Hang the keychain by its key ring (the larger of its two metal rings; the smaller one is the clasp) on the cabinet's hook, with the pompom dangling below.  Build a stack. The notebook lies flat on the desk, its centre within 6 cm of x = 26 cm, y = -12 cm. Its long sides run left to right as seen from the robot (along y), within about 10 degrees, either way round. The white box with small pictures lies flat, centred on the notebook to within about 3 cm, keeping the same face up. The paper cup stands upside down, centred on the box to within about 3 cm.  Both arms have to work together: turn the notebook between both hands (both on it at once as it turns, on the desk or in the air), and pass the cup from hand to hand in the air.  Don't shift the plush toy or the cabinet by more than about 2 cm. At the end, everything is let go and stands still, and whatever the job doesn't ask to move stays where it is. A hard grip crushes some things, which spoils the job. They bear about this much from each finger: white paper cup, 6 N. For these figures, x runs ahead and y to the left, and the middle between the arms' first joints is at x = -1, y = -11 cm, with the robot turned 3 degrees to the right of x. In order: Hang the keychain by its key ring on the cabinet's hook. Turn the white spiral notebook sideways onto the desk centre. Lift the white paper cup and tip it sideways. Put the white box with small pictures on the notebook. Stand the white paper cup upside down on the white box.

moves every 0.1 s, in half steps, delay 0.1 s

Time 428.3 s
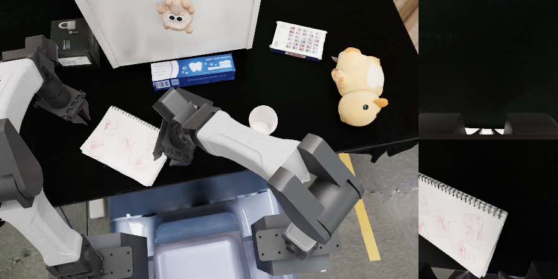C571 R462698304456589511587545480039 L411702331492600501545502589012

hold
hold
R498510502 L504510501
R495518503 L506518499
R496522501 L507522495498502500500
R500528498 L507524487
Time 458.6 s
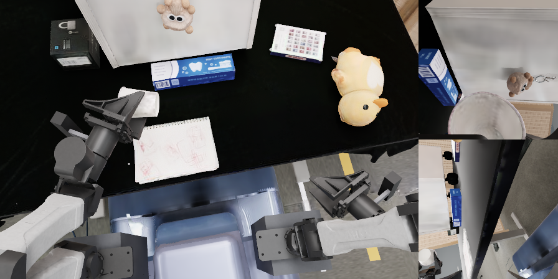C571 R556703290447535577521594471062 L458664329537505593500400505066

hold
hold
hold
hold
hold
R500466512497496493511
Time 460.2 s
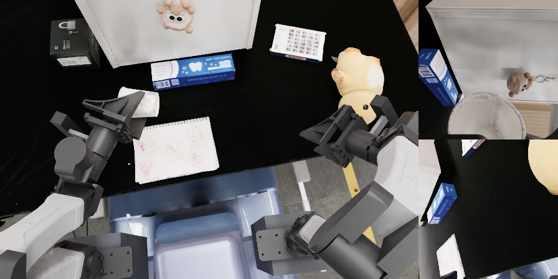C571 R552688315451565558564572473074 L458664329537505593500400505066

R517472585478498453500
R517486560480502464500
R519488561485502463500
R516486566485500463500
R513484570489498463500
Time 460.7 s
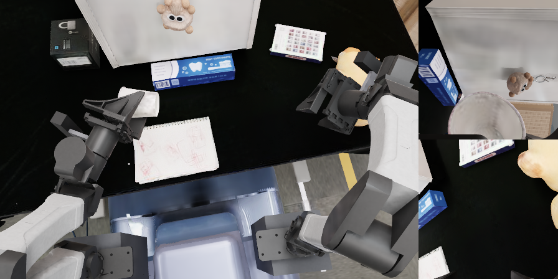C571 R552684329465581547581552473074 L458664329537505593500400505066

R514484576493500464500
R516486576495500464500
R514488586495498462500
R511488559495500471500
R513492559499502473500
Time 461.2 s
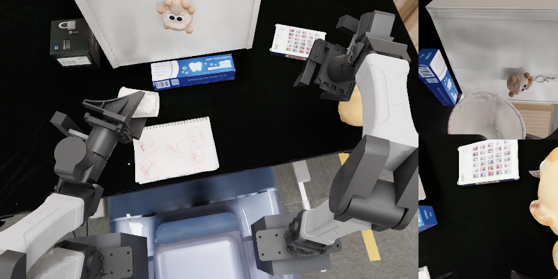C571 R553683345479588543591533477074 L458664329537505593500400505066

R516494568501502474500
R514496588503502472500
R508494567502502476500
R510496567504502478500
R512496578508502479500
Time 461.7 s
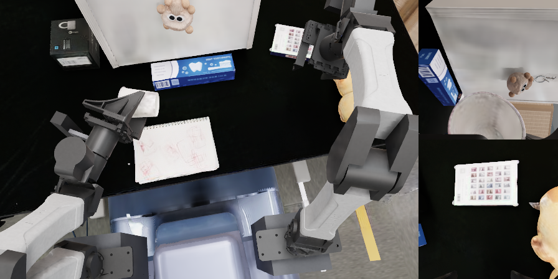C571 R555684358490590542596521479074 L458664329537505593500400505066

R511500592508502477500
R505502568508502481500
R507504569509502483500
R510504575511504484500
R513506594515504483500
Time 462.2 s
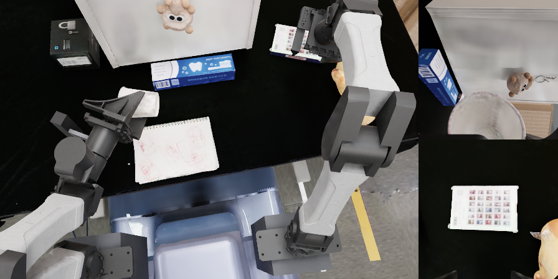C571 R557687372498589546597513480074 L458664329537505593500400505066

R505504568511502486500
R504508568510502488500
R504506576515502486500
R507510593517504485500
R502508565510502488500
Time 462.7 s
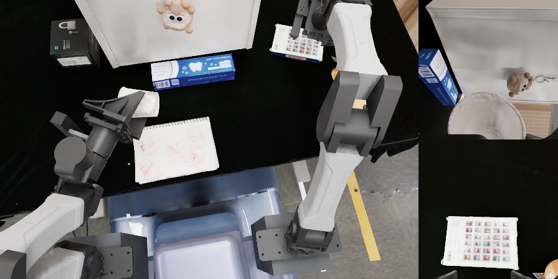C571 R560691387504585553598508480074 L458664329537505593500400505066

R502510565510502488500
R504508576514502488500
R505510593519502487500
R502510567512502488500
R500512563510502488500
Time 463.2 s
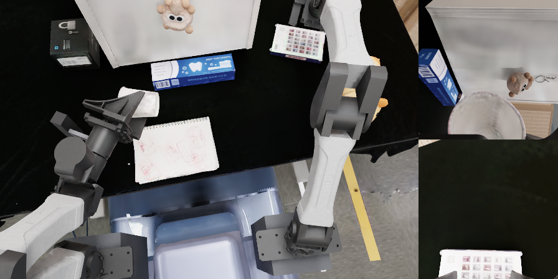C571 R562695401509580560598505479074 L458664329537505593500400505066

R501510569512502488500
R500506573513502486500
R498510563510502488500
R495508540506500491500
R492512519503500493500
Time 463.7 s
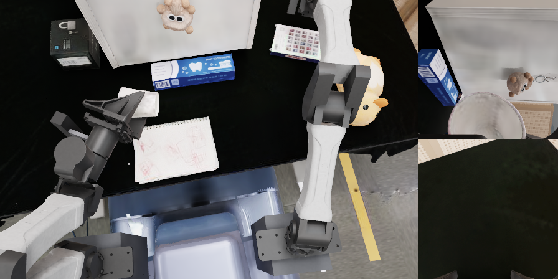C571 R564699414513574566597502478074 L458664329537505593500400505066

R491516504501500494500
R491522502
R489526492495500495500
R489510496
R488506498
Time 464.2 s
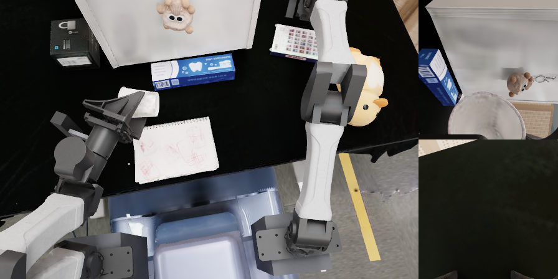C571 R564705416514574566597502478074 L458664329537505593500400505066

R489508496
R489504496
R488492500
R488488498
R488488498
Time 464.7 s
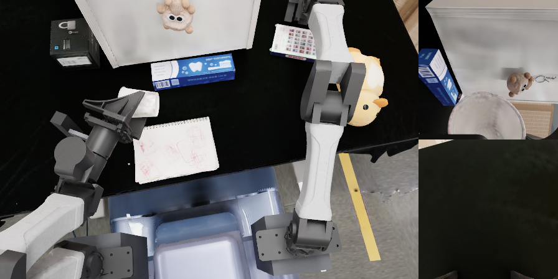C571 R564708416515574566597501477074 L458664329537505593500400505066

R489488496
R488488498
R489488496
R488488498
R488488498
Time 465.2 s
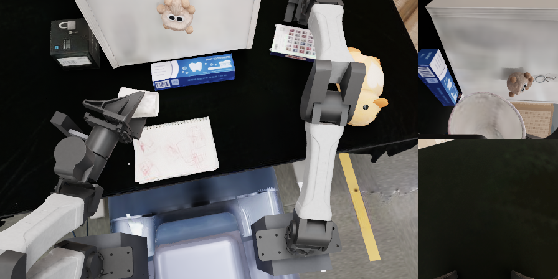C571 R564708416515574566597500477074 L458664329537505593500400505066

R490488498
R490488498
R494490499
R498490502
R502490502
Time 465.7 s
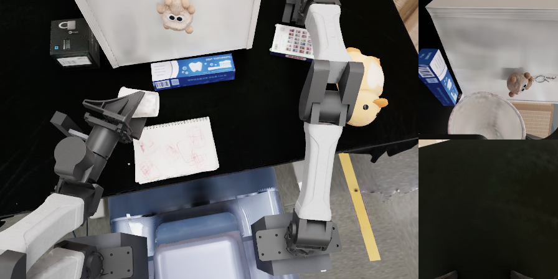C571 R563708415516574565597499478074 L458664329537505593500400505066

R502490502
R504490503
R502490502
R501490504
R502492502
R501492504
R503492505
R504494503
R504496503
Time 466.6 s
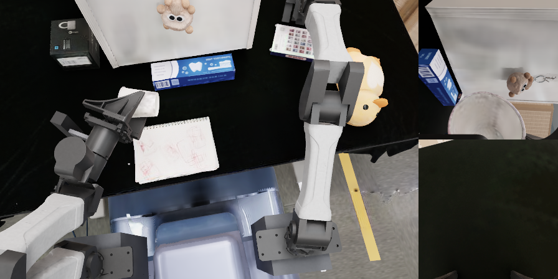C571 R562708415516574565598499478074 L458664329537505593500400505066

R504496503
R504496503
R502496502
R502496502
R499496496
R498496487
R496500479
R495508473
R494518466494500501500
R493524462489502502500
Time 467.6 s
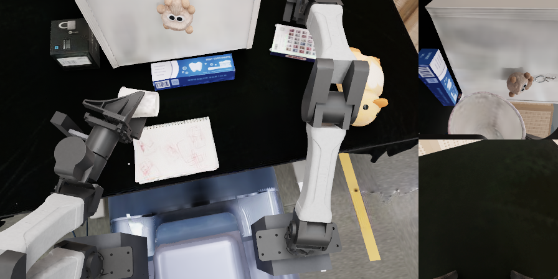C571 R562704413516572567598499478074 L458664329537505593500400505066

R490524455483502503500
R489520451477502506500
R486518446474502507500
R483518448474502507500
R481518448474502507500
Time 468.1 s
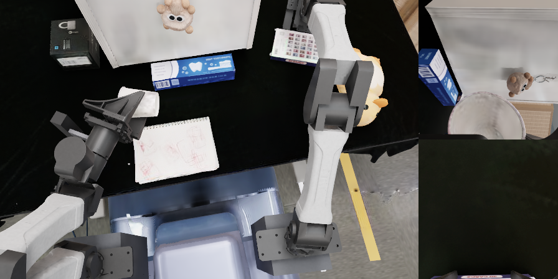C571 R561705404515580558597499478074 L458664329537505593500400505066

R479520439470502509500
R477522437470502509500
R475522436470502509500
R480522457478502506500
R479522459480500506500
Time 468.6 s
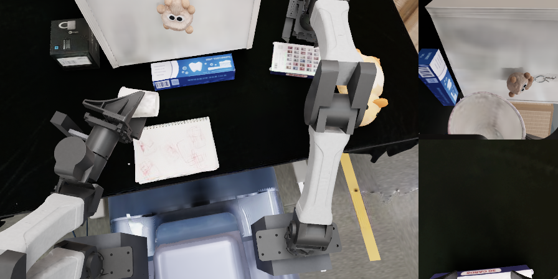C571 R559705392512590543597498477074 L458664329537505593500400505066

R479522459480500506500
R478522453477500506500
R482522466483500505500
R483520472485500503500
R484520475485500503500
